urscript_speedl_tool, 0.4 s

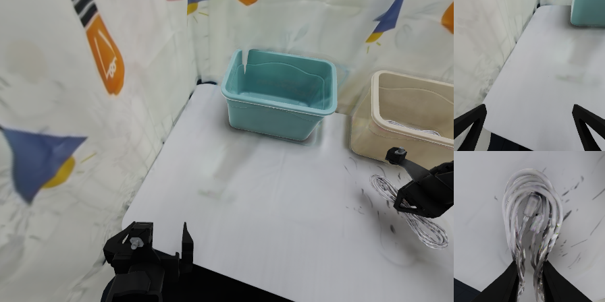R 407 465 128, 0 100 -4, 87 2 49, 23. L -139 437 71, -7 53 85, 99 12 1, 99. Base. Camera 557, 0 86 50, 100 0 0

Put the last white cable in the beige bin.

speedl(in_tool([0.008, 0.010, -0.034, -0.03, 0.05, -0.01]), a=5) # right
rq_move(255) # right
speedl(in_tool([0.000, 0.000, 0.000, 0.00, 0.00, 0.00]), a=5) # left
rq_move(2) # left
set_base([0.000, 0.000, 0.000])
